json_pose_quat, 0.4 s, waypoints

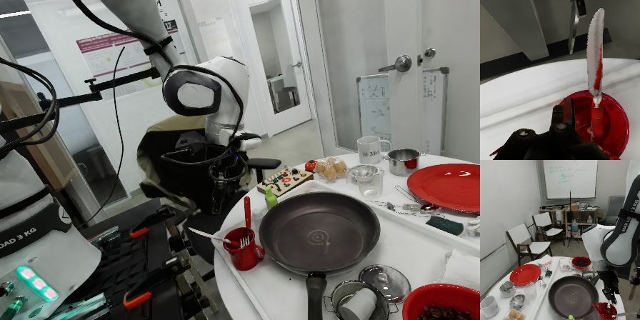R 327 61 203, -39 12 -91, 30 95 0, 52. Camera 244 -473 498, 30 89 -35, 87 -40 -28
{"arm": {"position": [0.327, 0.061, 0.203], "rotation": [0.207, -0.148, -0.967, -0.030], "gripper": 0.052}}

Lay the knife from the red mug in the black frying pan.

{"arm": {"position": [0.287, 0.073, 0.113], "rotation": [0.206, -0.070, -0.976, -0.015], "gripper": 0.042}}
